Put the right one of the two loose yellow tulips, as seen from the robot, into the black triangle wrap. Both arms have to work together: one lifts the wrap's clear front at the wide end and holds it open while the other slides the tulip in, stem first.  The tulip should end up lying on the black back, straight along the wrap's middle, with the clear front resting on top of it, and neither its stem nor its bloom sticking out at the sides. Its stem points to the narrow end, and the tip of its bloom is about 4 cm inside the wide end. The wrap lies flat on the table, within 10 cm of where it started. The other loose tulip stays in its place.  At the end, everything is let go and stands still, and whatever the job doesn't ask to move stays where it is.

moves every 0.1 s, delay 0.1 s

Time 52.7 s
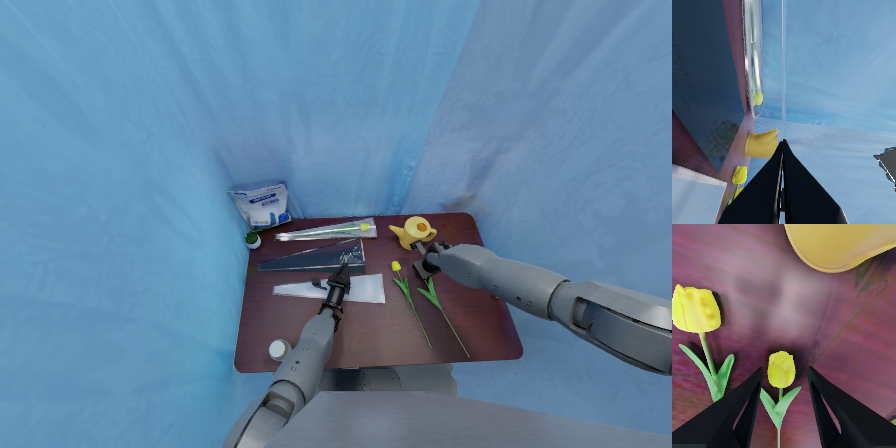C559 R588740335503600507591495540053e631617260 L512724340531491595477403498000e472650218 E500560

R498503504
R497499507502501501495
R497499503501500500495
R499501498500500500490
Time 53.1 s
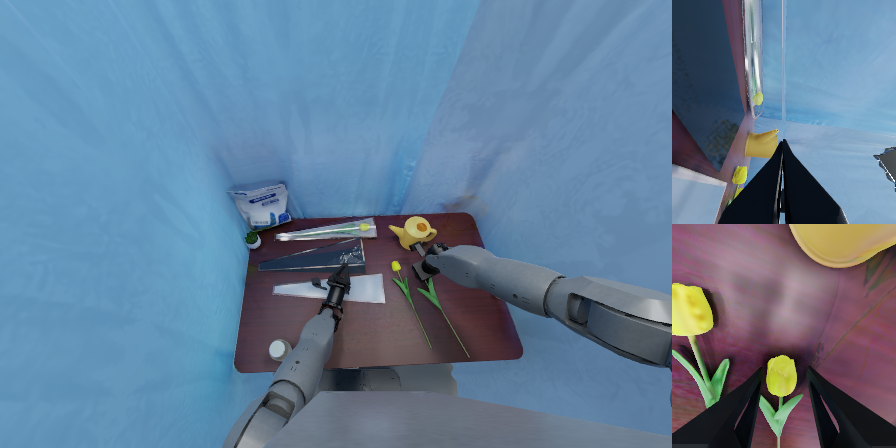C559 R588742335503600507592495540050e630616262 L512724340531491595477403498000e472650218 E500560

R499500498500500500490
R498500497499500500490
R499500497499500500490
R499500498500500500490
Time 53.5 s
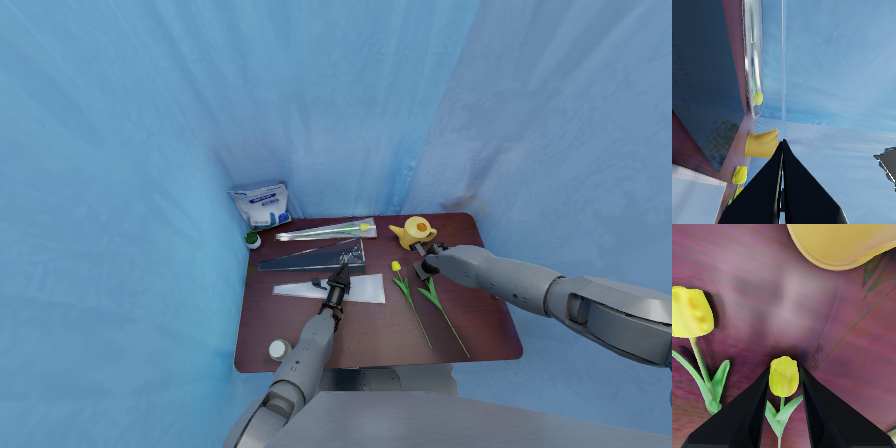C559 R588742335503600508592495540034e630616262 L512724340531491595477403498000e472650218 E500560

R498499499500500500490
R499499499500500500490
R500500499500500500495
R500500498500500500495
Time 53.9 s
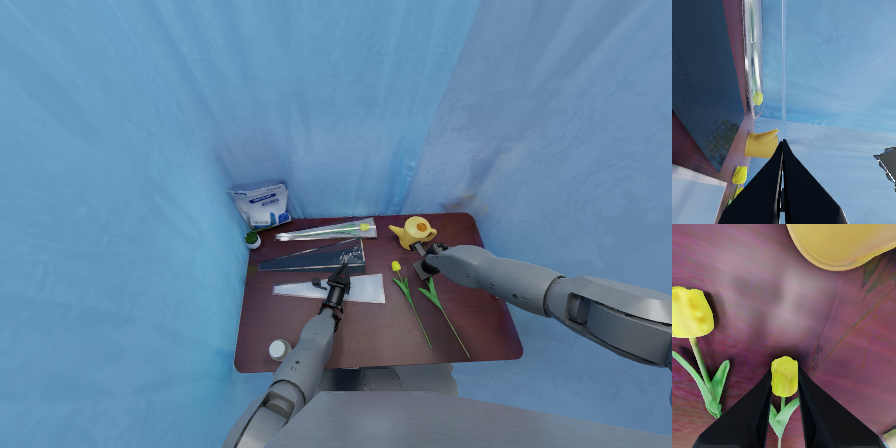C559 R588742335503600508592494540028e630616262 L512724340531491595477403498000e472650218 E500560

R499499499500500500495
R500499499500500500505
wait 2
R501485496500502500500
R501471494500504500500
R502470494499508502500
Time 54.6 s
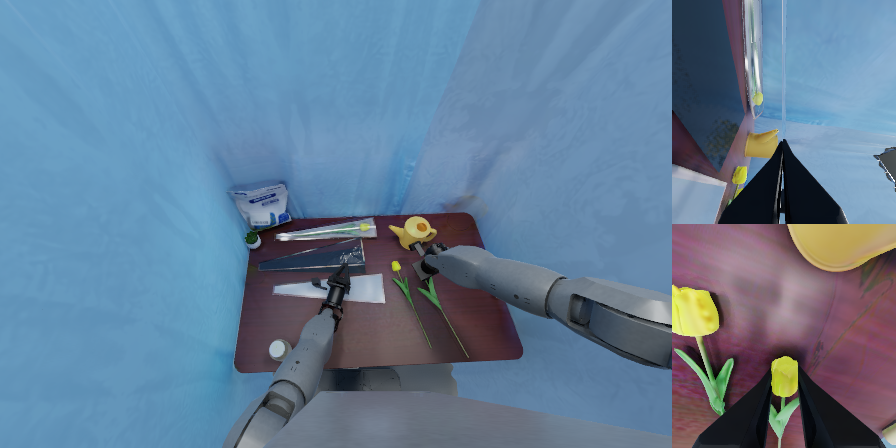C559 R587739334503600508592494538028e631615261 L512724340531491595477403498000e472650218 E500560

R510475499500512501500
R510485501501515501500e511492495
R507492500501517501500e507495497
R505492505501518502500
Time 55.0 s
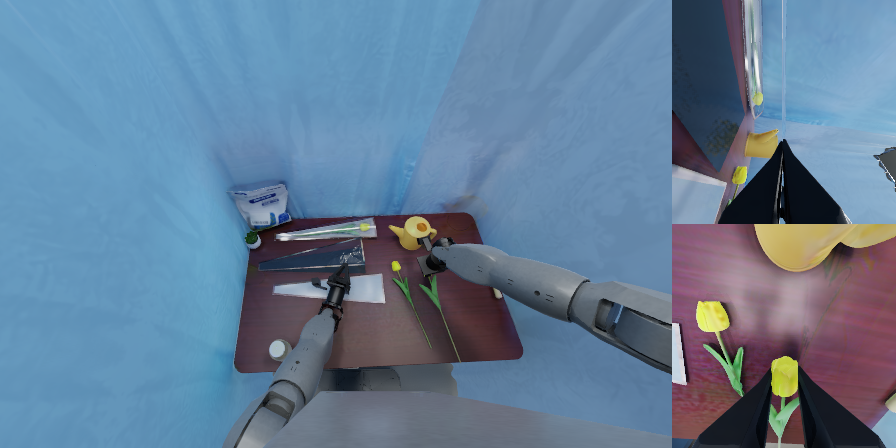C559 R590731334503600508598495520028e637613258 L512724340531491595477403498000e472650218 E500560

R502490508502519503500
R503491506502519502500
R503494502501518502500
R505494502501518502500
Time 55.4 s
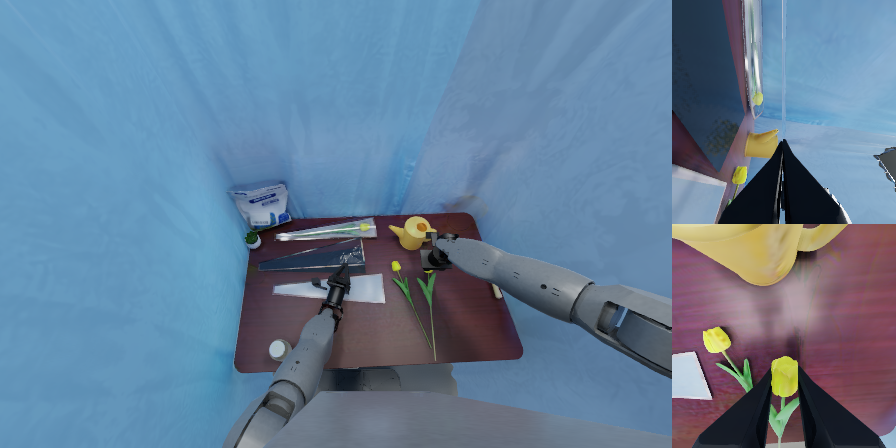C559 R590728337502599510600498493028e637614256 L512724340531491595477403498000e472650218 E500560

R506494502501519502500
R505493504501519502500
R505492505502519502500
R504492505502519502500
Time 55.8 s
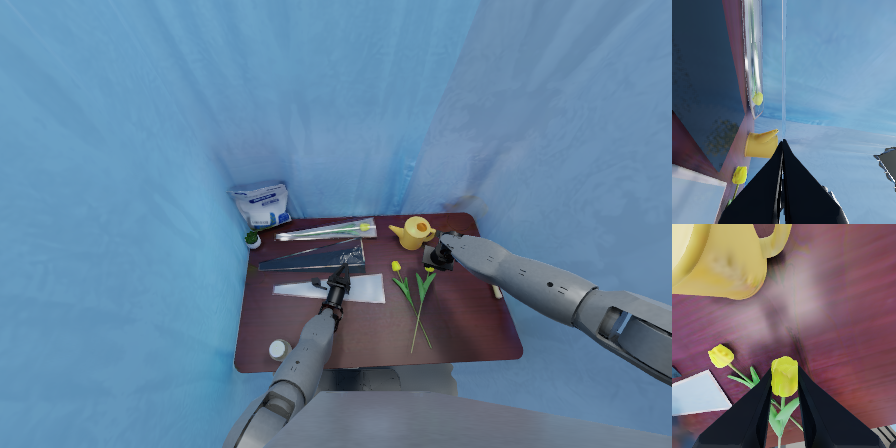C559 R592726338502599510594501466028e637616253 L512724340531491595477403498000e472650218 E500560

R504493503501518502500
R505495503502518502500
R504495504503519502500
R504497502504519501500
